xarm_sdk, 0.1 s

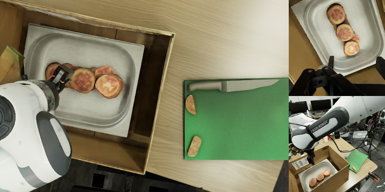R 527 319 327, 1 0 -100, 89 -46 1, 69. Camera 670 83 1256, -13 4 -99, 15 -99 -6
arm.set_servo_cartesian([526.9, 319.0, 327.2, 179.5, 0.0, 62.6])
arm.set_gripper_position(701)

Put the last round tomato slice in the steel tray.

arm.set_servo_cartesian([526.7, 319.2, 327.2, 179.7, 0.1, 62.6])
arm.set_gripper_position(704)
